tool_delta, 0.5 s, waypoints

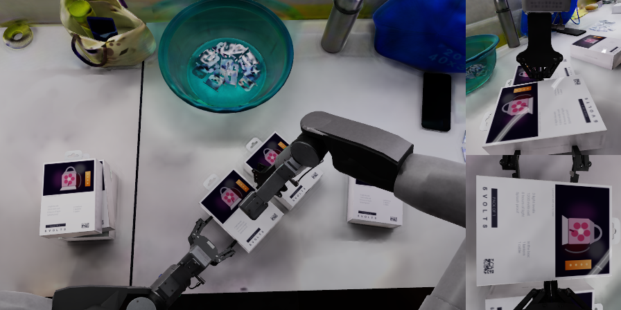R 64 952 238, -32 94 -8, -70 -18 69, 0. L -30 967 135, 58 44 69, 71 14 -69, 70. Camera 1021, 0 95 32, 100 0 0

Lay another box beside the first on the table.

R512492518502504498500 L498500508501503499500
